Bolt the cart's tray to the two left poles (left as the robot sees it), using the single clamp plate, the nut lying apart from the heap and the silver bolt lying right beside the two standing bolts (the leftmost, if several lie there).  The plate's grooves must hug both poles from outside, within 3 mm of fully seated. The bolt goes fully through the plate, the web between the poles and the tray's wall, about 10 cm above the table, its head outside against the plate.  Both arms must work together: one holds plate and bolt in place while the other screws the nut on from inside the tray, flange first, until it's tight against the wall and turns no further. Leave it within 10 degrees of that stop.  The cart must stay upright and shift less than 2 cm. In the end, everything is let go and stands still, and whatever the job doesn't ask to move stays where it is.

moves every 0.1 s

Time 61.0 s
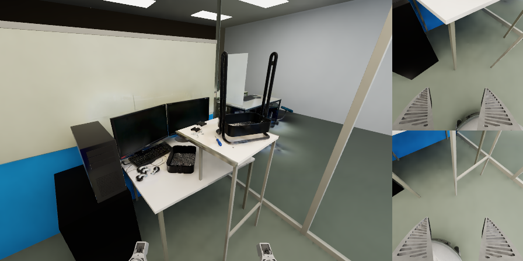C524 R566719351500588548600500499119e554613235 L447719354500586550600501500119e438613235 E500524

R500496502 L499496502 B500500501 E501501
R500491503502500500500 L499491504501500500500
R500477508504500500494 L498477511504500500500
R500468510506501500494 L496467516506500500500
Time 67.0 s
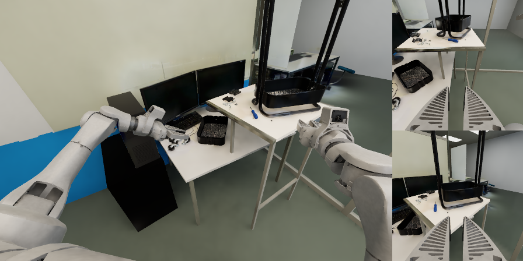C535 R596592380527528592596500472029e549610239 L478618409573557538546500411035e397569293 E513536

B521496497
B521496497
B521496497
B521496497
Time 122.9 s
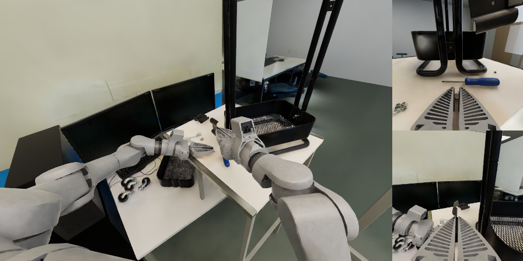C535 R512595374472526592596499530002e537610223 L509638395595529516516501401011e411570310 E513536

L497499500500491500500
L495500499500489501500
L495503496499493501500
L495503496499493500500
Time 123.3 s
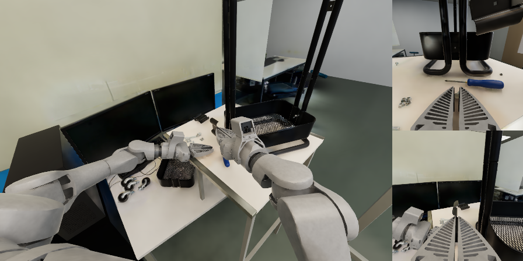C535 R512595374472526592596499530002e537610223 L508637396592529528529501404011e403568304 E513536

L496501500500490500500
L497502497499493500500
L496502497499493500500
L496501500500490500500
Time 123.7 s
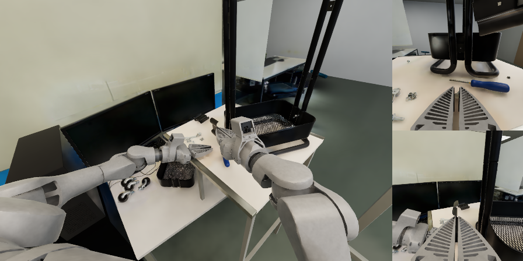C535 R512595374472526592596499530002e537610223 L507637396588528539540501409011e398567299 E513536

L498502497499493500500
L497503497499493500500
L496500501500490500500
L498501497500493501500
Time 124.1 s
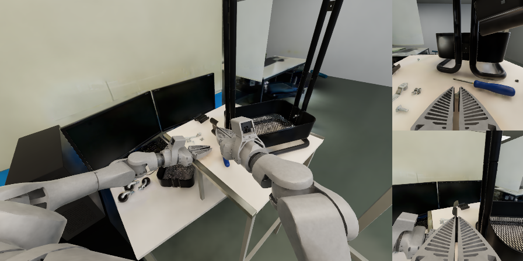C535 R512595374472526592596499530002e537610223 L506638397582528549551501414011e395565295 E513536

L498503497499495501500
L497502500499494500500
L498502499500496500500
L500502498
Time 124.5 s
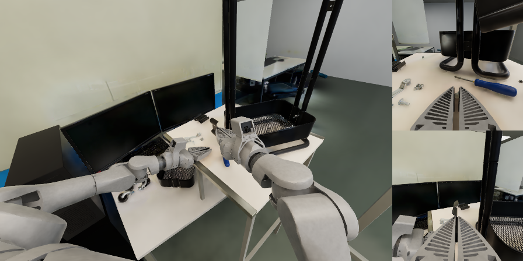C535 R512595374472526592596499530002e537610223 L505639396579529554556500417011e394565294 E513536

hold
hold
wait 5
L499500500500500500511
L499500500500500500511
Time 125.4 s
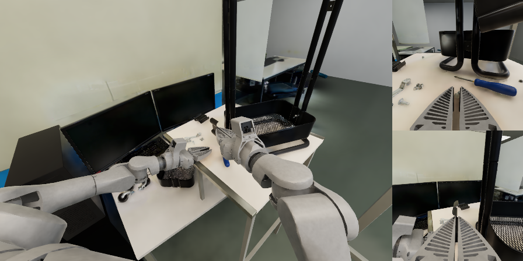C535 R512595374472526592596499530002e537610223 L505639396579529554556501417016e394565293 E513536

L500500500500500500507
hold
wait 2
L500499500500502500500
L500498500500504500500
